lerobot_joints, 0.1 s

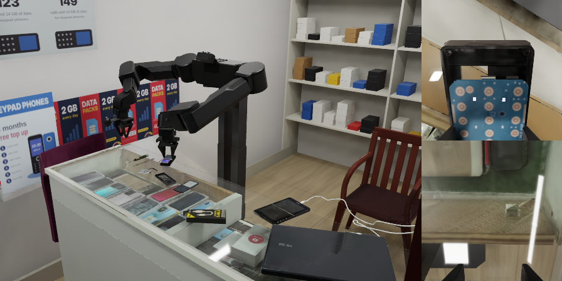R joints -64 70 86 -118 -87 -47 70, 440 -350 101, 0 0 -100, 1 -100 0, 35. L joints 71 6 -109 89 53 -47 -67, 366 -106 27, 2 1 -100, -50 87 0, 38. Torso joints 0. Base. Camera 1605 1243 772, -71 -62 -34, -66 75 0
{"right_j1.pos": -63.8, "right_j2.pos": 70.2, "right_j3.pos": 85.8, "right_j4.pos": -117.8, "right_j5.pos": -87.3, "right_j6.pos": -47.1, "right_j7.pos": 69.9, "right_grip.pos": 35, "left_j1.pos": 71.5, "left_j2.pos": 5.8, "left_j3.pos": -108.7, "left_j4.pos": 89.3, "left_j5.pos": 53.0, "left_j6.pos": -46.7, "left_j7.pos": -67.2, "left_grip.pos": 38, "t1.pos": 0.0, "forward.pos": 0.0, "left.pos": 0.0, "turn_left.pos": 0.0}

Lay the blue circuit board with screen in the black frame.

{"right_j1.pos": -63.8, "right_j2.pos": 70.2, "right_j3.pos": 85.8, "right_j4.pos": -117.8, "right_j5.pos": -87.3, "right_j6.pos": -47.1, "right_j7.pos": 69.9, "right_grip.pos": 36, "left_j1.pos": 70.6, "left_j2.pos": 5.8, "left_j3.pos": -108.6, "left_j4.pos": 89.3, "left_j5.pos": 53.0, "left_j6.pos": -46.9, "left_j7.pos": -67.6, "left_grip.pos": 0, "t1.pos": 0.0, "forward.pos": 0.0, "left.pos": 0.0, "turn_left.pos": 0.0}
